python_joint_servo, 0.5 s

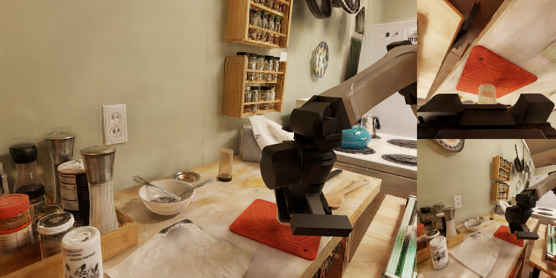R joints 57 120 89 -68 26 -73, 282 235 66, 29 -34 -89, 75 67 -1, 44. Camera 59 759 336, 66 -71 -23, -73 -68 3
arm.servo_j([1.002, 2.091, 1.555, -1.179, 0.446, -1.267])
arm.gripper.move(0.044)

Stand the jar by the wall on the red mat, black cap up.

arm.servo_j([1.009, 2.086, 1.523, -1.175, 0.464, -1.235])
arm.gripper.move(0.000)
